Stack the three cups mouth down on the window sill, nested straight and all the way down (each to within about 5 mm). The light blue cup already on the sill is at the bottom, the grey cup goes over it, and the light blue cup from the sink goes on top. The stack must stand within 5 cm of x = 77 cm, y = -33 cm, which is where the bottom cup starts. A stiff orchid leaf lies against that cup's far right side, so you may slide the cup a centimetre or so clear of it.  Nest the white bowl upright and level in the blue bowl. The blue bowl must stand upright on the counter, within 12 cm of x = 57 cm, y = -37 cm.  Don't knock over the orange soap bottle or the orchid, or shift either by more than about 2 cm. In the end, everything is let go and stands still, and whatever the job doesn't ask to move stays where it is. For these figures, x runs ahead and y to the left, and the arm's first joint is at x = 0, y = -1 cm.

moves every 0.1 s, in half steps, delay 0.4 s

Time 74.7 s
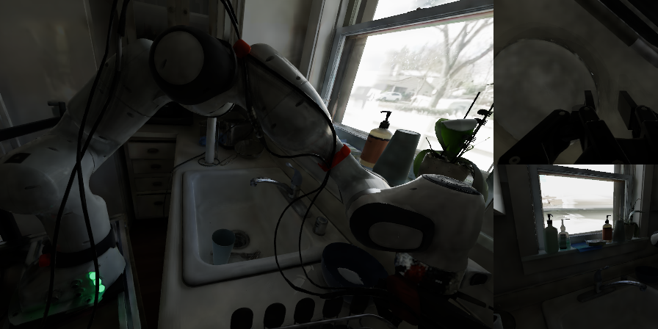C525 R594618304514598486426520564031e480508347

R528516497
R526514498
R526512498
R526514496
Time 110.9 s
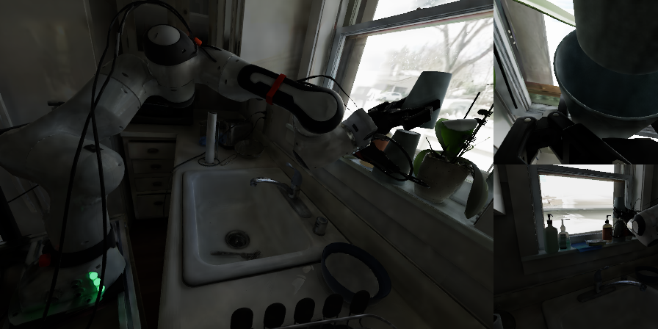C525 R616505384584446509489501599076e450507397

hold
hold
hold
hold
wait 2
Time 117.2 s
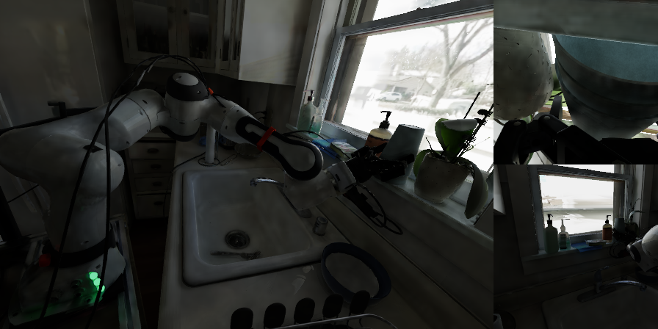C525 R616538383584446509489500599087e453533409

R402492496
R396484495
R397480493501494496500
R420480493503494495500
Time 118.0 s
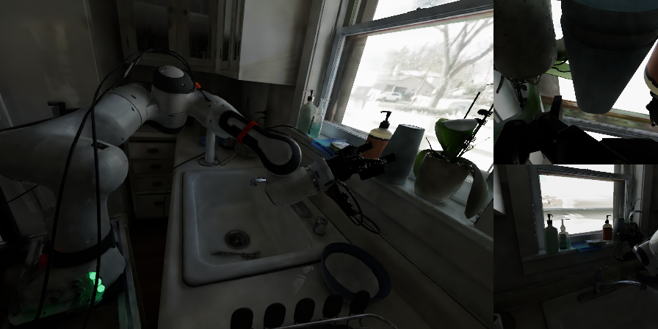C525 R599539382585449507492501600087e440530414

R459464499503494493500
R464466500503494493500
R468468501503494493500
R470466503503492493500
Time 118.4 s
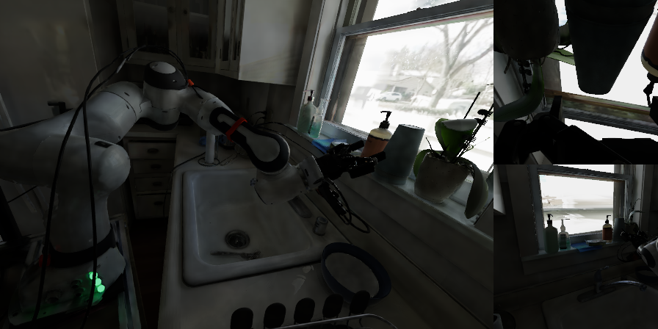C525 R593537380586449507492501600087e434528416

R470466503503492491500
R474466504503492491500
R478470504503494491500
R483472505503494491500
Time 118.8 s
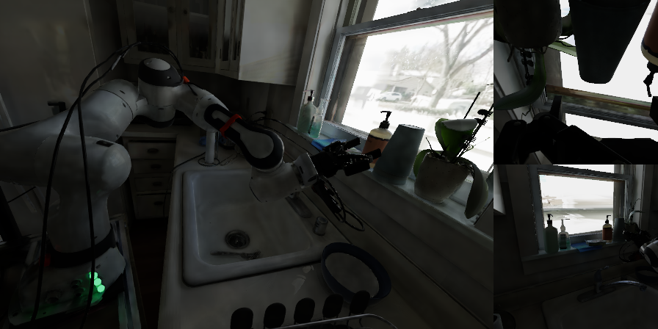C525 R590536380586449507492500600087e431526416

R487472506503494491500
R489470506503494491500
R489470506503494491500
R490476504503494493500
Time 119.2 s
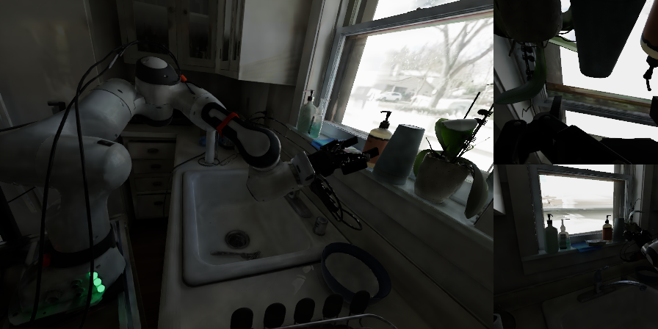C525 R588535380586449507492500600087e429526416

R492484503
R496492501
R498498502
hold
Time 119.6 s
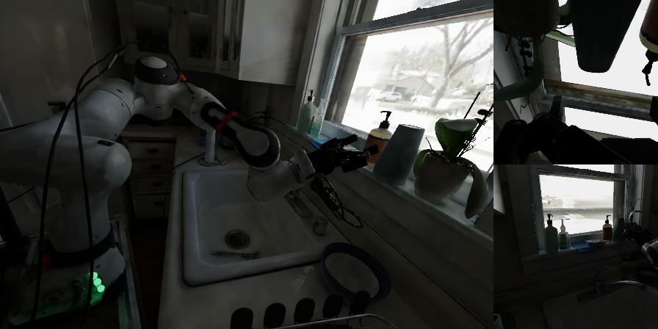C525 R587533380584447508490500600087e429526416

hold
hold
hold
hold
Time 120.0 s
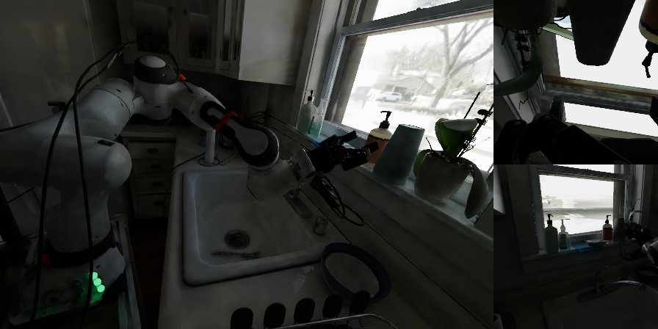C525 R587532380584446509489499599087e428526416

hold
hold
hold
hold
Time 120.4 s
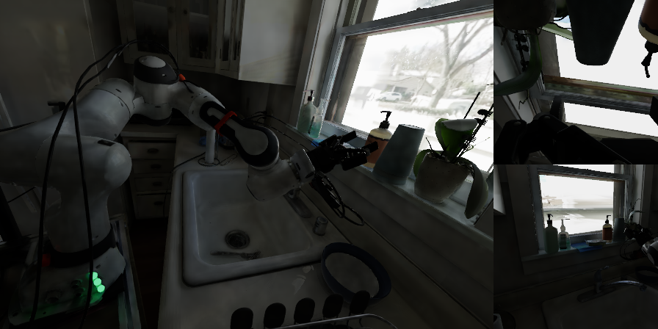C525 R587532380584446509489499599087e428526416

hold
hold
hold
hold
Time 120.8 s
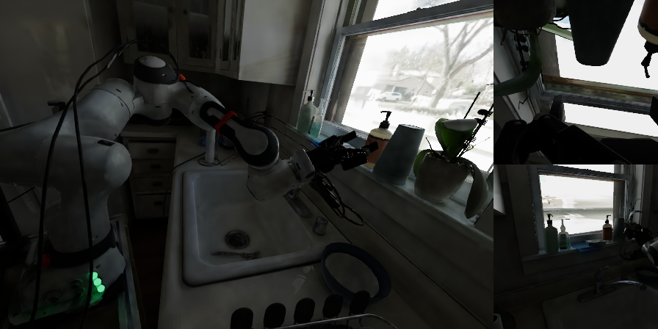C525 R587532380584446509489499599087e428526416

hold
hold
hold
hold
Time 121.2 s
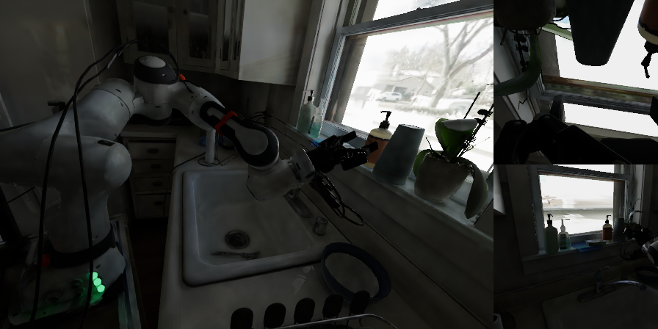C525 R587532380584446509489499599087e428526416

done
